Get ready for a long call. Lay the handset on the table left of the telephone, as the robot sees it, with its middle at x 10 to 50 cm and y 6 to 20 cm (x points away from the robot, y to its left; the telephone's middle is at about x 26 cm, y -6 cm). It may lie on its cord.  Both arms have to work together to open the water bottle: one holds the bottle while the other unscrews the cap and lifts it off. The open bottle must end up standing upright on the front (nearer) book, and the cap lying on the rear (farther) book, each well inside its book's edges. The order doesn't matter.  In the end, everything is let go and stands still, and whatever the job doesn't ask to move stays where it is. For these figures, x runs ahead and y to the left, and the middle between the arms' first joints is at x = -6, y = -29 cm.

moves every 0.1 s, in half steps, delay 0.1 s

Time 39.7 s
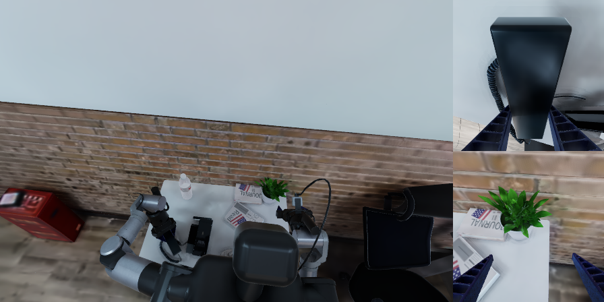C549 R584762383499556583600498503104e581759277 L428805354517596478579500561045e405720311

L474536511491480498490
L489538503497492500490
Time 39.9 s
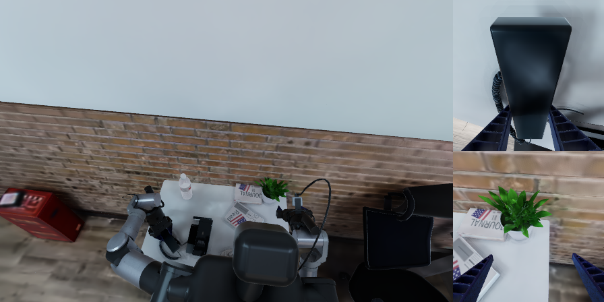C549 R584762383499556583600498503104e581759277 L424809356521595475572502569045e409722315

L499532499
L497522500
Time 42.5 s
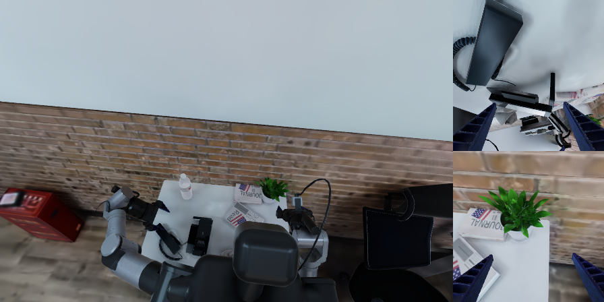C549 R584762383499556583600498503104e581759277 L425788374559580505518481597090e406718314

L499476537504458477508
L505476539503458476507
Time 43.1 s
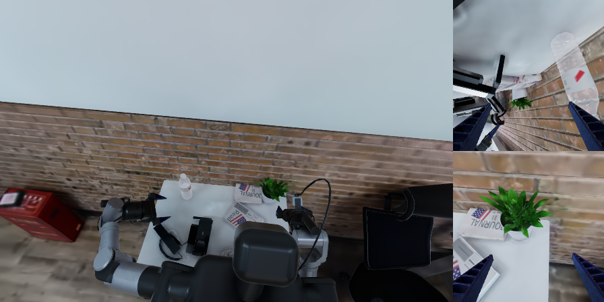C549 R584762383499556583600498503104e581759277 L427780388568561541465478591102e402722302

L518488546504458474500
L521490546507458474500
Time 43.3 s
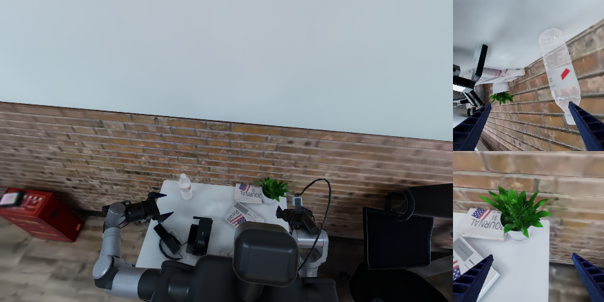C549 R584762383499556583600498503104e581759277 L428779393566554553448481584102e403726297

L521492546507458474500
L521494543504458474500
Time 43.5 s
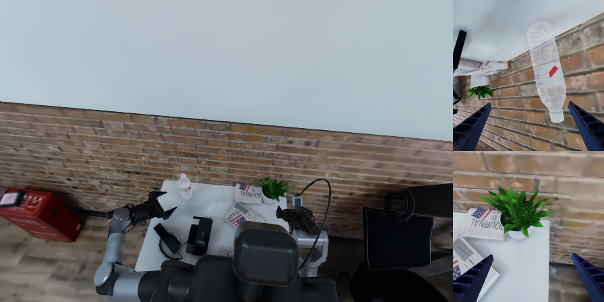C549 R584762383499556583600498503104e581759277 L430778399561547564434485574102e404730293

L521490546504460474500
L521492540506464478500
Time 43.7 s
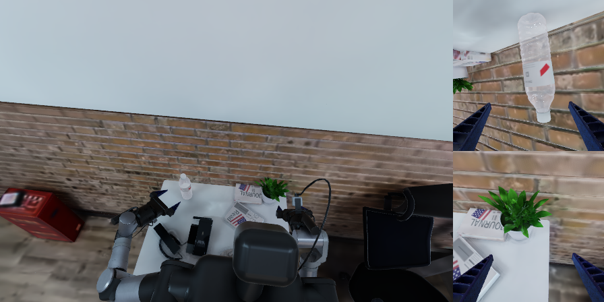C549 R584762383499556583600498503104e581759277 L432777404554540574422491561102e407734289

L519496533503468481500e530536481
L515500519501480487500
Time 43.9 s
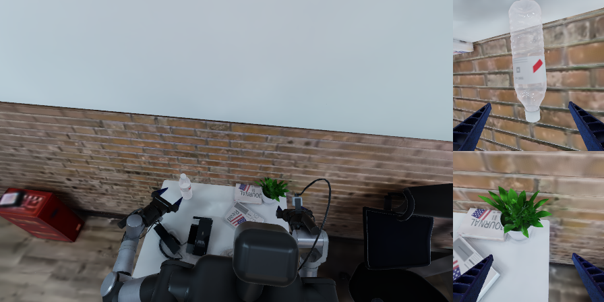C549 R584762383499556583600498503104e581759277 L434777408546535582414496550102e409738287

L509494514504488493500
L503498505503494497500
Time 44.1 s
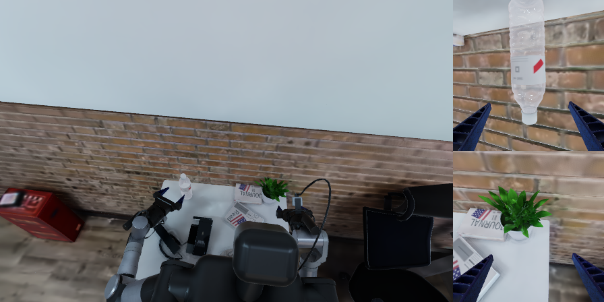C549 R584762383499556583600498503104e581759277 L435776411542532585410500544102e412740286

L506502500
hold
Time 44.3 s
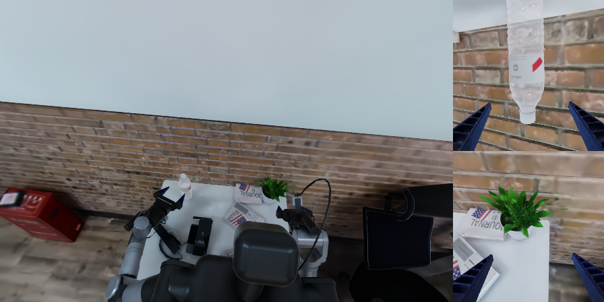C549 R584762383499556583600498503104e581759277 L435776411541531586410500543102e412741286

hold
L512510519
L523520540
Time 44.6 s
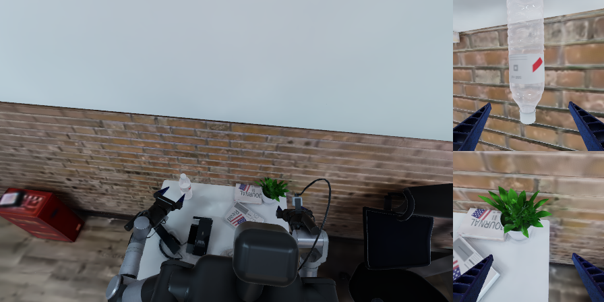C549 R584762383499556583600498503104e581759277 L435777412541531586410500543102e413742286

L533524559
L536528567
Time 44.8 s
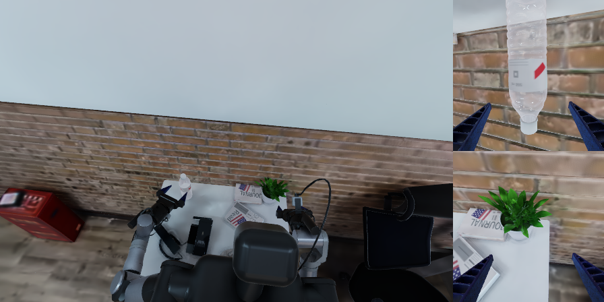C549 R584762383499556583600498503104e581759277 L438779416541531586410500543102e415743291

L533526559
L525522547
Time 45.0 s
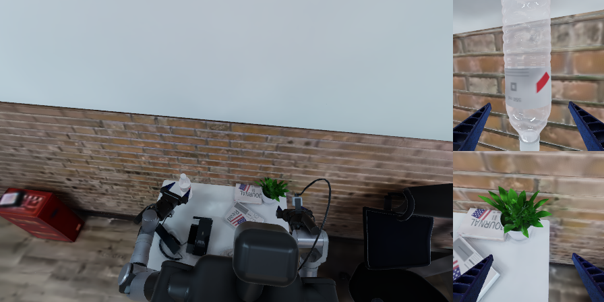C549 R584762383499556583600498503104e581759277 L442782423541531586410500543102e419745298

L515514532
L510506519
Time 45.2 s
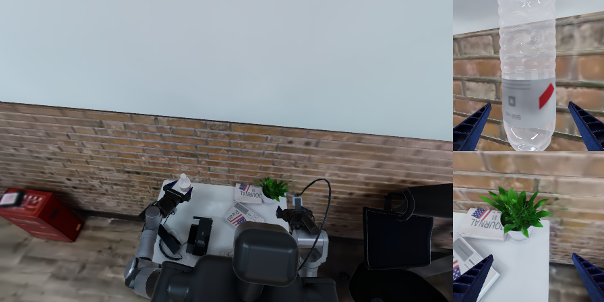C549 R584762383499556583600498503104e581759277 L444784427541531586410500543102e422745303

L503504508500502500460
L503502503500502500460
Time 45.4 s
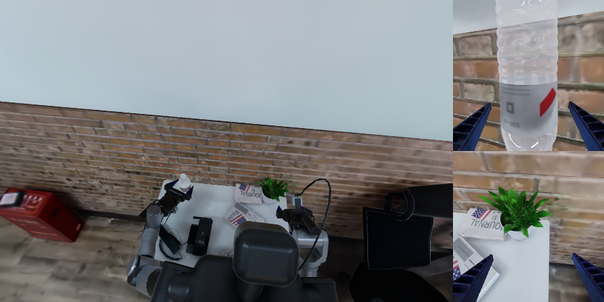C549 R584762383499556583600498503104e581759277 L445785429541531586410500543095e424745305

L499498501499500499460
L499496501500498500460
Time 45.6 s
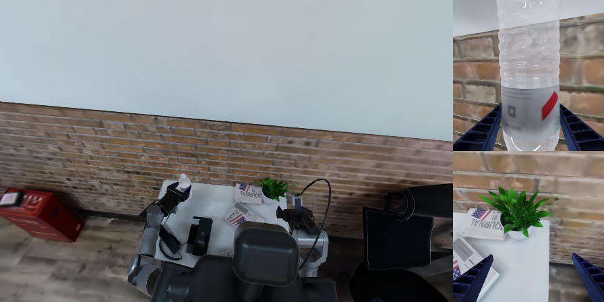C549 R584762383499556583600498503104e581759277 L445785429541531585410500544067e424745305

L501496501500500500460
L501496501500500500460
